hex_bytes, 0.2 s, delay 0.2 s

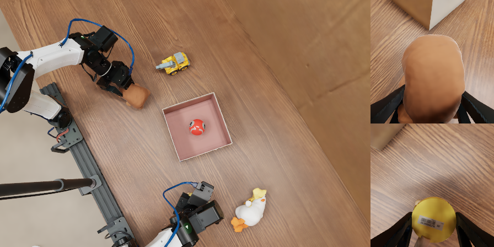R 37 1057 -90, 12 95 29, 91 2 -42, 49. L -198 1052 292, 55 72 -42, -51 -11 -85, 55. Camera 1129, 1 99 16, 100 -1 0

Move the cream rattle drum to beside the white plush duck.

8888D68B17FE80D7F9EFC7E87F6812805805806CF9
